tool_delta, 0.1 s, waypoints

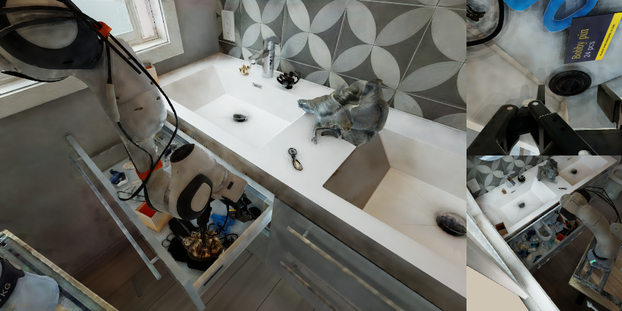R 26 662 431, 49 87 6, -14 1 99, 54. Camera 434, -3 69 73, 100 5 0

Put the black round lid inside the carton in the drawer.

R499502516500500500501
